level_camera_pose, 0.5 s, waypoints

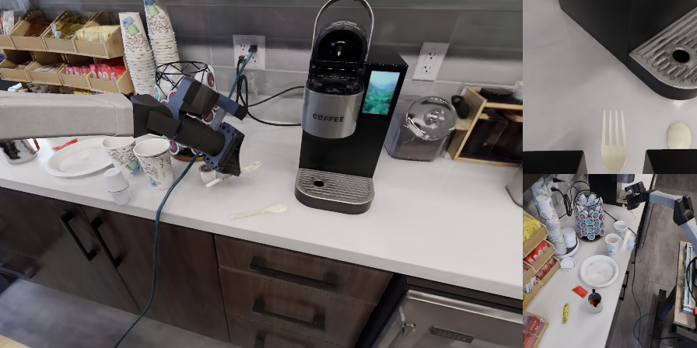R -65 363 511, 63 64 45, 59 0 -81, 8. Camera 453, 0 59 81, 100 0 0
R484591378563564545559500419008

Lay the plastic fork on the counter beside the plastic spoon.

R489603376562563546560499420002
